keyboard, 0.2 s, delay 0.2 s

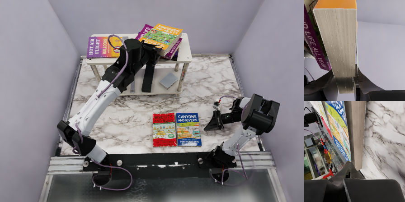R 316 894 326, -86 50 1, 50 87 -1, 0. L 36 506 536, 46 19 87, 9 -98 17, 21. Camera 945, 0 87 49, 100 0 0

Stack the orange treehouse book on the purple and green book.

R> r1 L> x21
